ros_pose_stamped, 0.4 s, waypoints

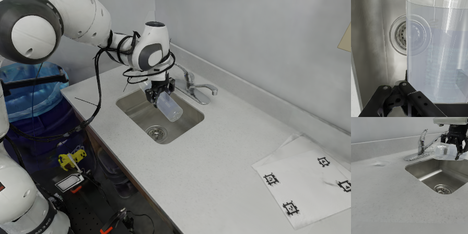R 593 97 49, 1 -1 -100, 100 -7 1, 65. Camera 103 -477 676, 51 51 -69, 71 -71 0
pose: {position: {x: 0.5927, y: 0.0971, z: 0.0494}, orientation: {x: 0.731, y: 0.682, z: 0.000, w: 0.007}}
gripper: {position: 0.0648}

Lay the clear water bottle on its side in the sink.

pose: {position: {x: 0.5914, y: 0.0949, z: -0.0745}, orientation: {x: 0.724, y: 0.687, z: -0.039, w: 0.039}}
gripper: {position: 0.0248}
